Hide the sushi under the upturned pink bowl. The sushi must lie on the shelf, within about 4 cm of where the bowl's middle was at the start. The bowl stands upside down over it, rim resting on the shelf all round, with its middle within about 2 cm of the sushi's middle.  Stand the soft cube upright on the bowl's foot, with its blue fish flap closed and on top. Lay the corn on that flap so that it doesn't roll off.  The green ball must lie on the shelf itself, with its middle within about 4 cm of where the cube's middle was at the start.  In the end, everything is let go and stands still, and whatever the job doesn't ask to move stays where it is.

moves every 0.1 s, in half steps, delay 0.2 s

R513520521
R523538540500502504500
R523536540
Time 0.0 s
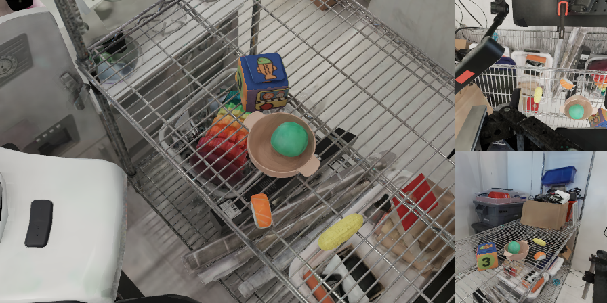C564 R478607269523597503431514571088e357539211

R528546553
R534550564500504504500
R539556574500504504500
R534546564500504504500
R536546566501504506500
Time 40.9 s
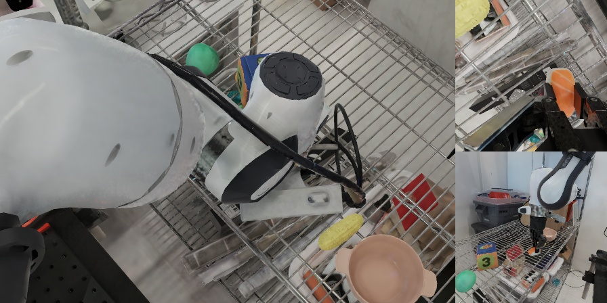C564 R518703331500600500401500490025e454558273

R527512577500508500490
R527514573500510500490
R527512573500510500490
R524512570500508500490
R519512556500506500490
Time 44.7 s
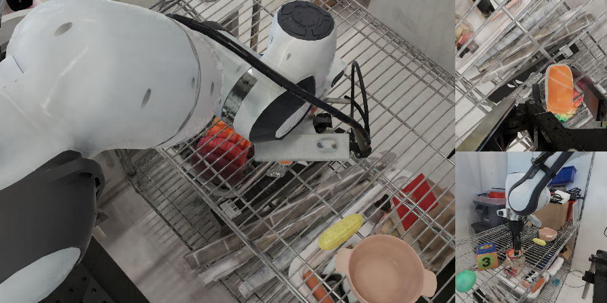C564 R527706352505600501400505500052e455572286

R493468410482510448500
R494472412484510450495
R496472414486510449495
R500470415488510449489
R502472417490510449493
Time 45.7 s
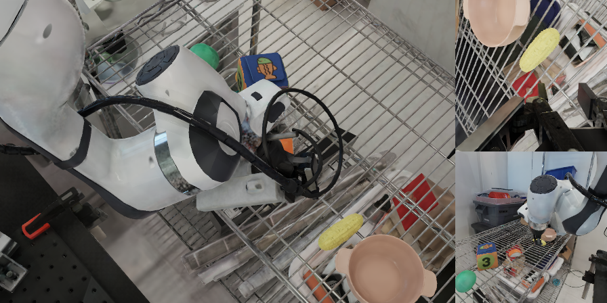C564 R532695324562576482424564510039e419568309

R531488426489504439500
R533486426489502439500
R535482425488502437500
R534494431491500441500
R533506438491500445500
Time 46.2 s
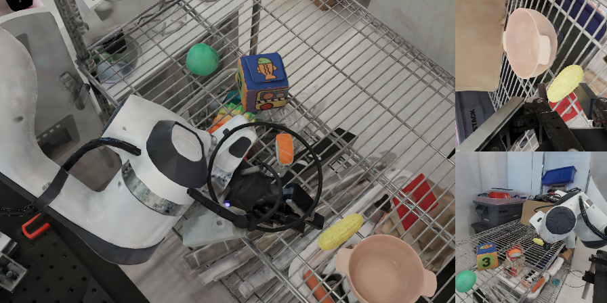C564 R535695311582551475450586511039e395598321

R527506454491498459500
R538504467493498473500
R544504481492498483500
R549500486493500489500
R541498491495502493500
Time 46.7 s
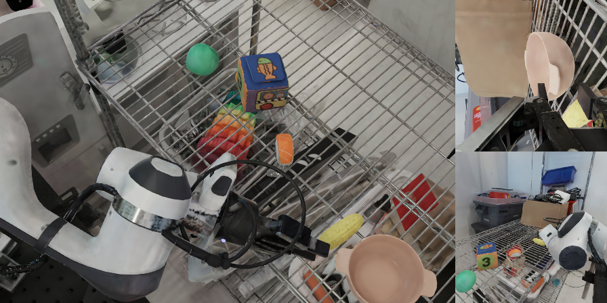C564 R538698302592530474472595510039e383626319

R539500489496502497500
R535504488494502497500
R533504486494502497500
R533506486494502497500
R533504486494502497500
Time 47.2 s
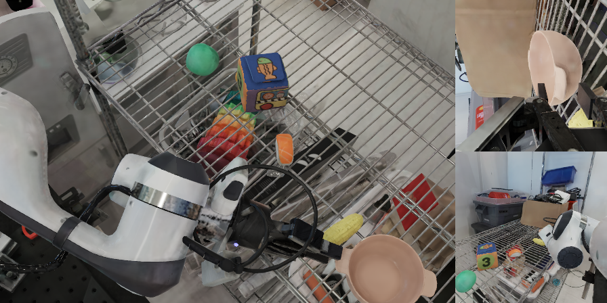C564 R543698301592528474473596510039e388628319

R533504486493502495500
R529502488493500495500
R523500489493500495500
R517498492496500497500e525482505
R515496494496500497500e521482506
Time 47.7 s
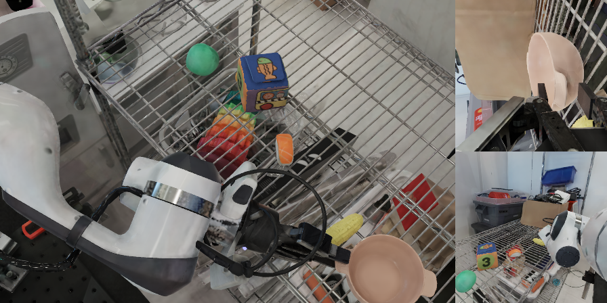C564 R546700300592528474474596509039e392628319

R513494494496500497500
R513494494496502497500
R509496495
R505498495
R498502496
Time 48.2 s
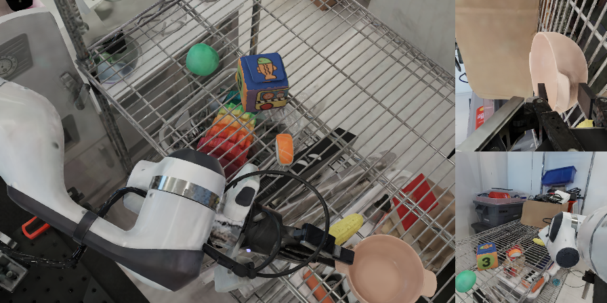C564 R548699300593526474476597508039e394628319

R494504497
R492506497
R494506497
R496504497
R498500496
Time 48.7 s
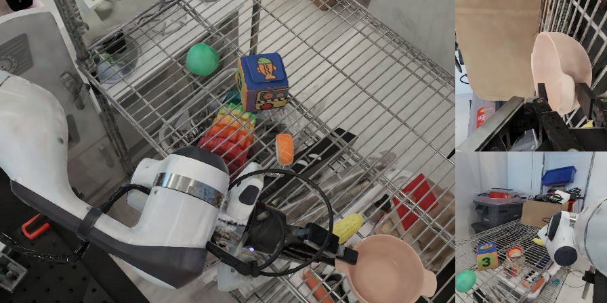C564 R548699300593526473475597508039e396625320

R500498496
R500496496
R500496496
R500496496
R500496498498500500460
R500498498498500500460
R500498500498500500463
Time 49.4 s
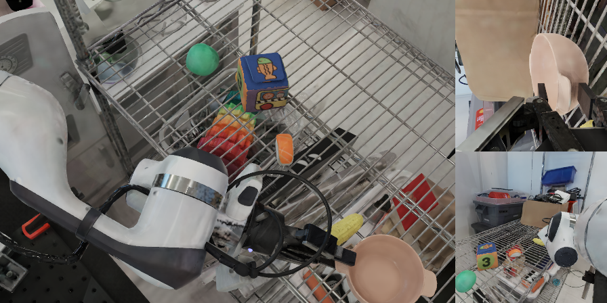C564 R548700299593526473475597508038e396625320

R500498500498500500473
R500498500498500500484
R498502502498498502489
R496502502500498502490
R496502502500500502490
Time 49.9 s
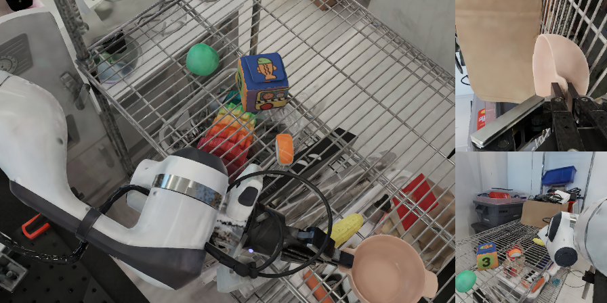C564 R548699299593525472476597507010e396625320

R496502502
R496504502
R496504502
R496504502
R496504502
R496504502
R498484500
R498466500
R498430500
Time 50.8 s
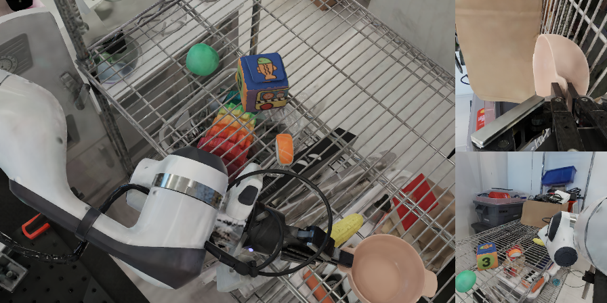C564 R548699299593525472476597507010e396624320

R500394500
R502370498e485424512
R500362496e487412512
R498398496
R498438498
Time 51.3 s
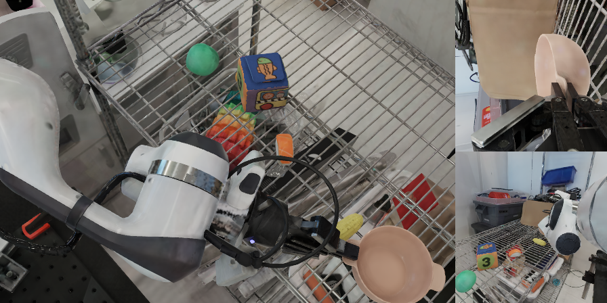C564 R548687299593526473474596506009e394619321

R498470498504500498495
R502486500
R504486502501498494500e496506500
R506484503501498492496e496506500
R509484505501498492496
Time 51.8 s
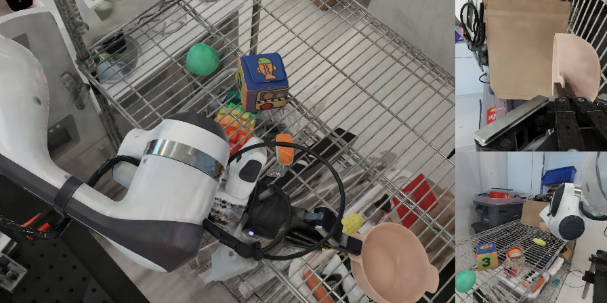C564 R547678299592529472472596507004e393610322

R511484509501498492496
R511486507499498494496
R509492505
R506498503
R504500502
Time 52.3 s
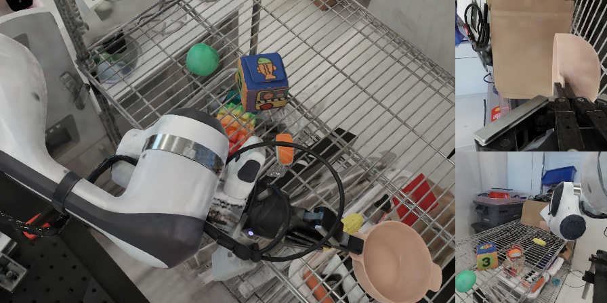C564 R547676299592527473474596508004e393610322

R504502500
R502504500
hold
hold
hold
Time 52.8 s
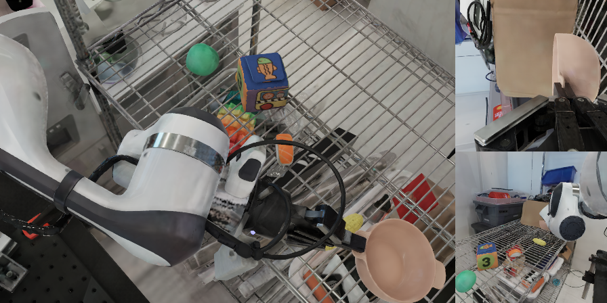C564 R548676299593526473475597507004e393611322

hold
R500502498459490513496
R500502498418478524496
R498504500385470536496
R496506502370466542496e534406500
R496506502365466546496e540398499
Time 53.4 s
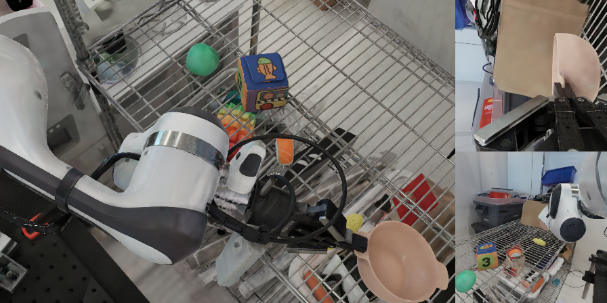C564 R548676299594523474472594482004e393610322

R496506500363468549496
R498504500361470551496
R498504498359468549496
R496508497353466550496
R496510497351464550496e528440495
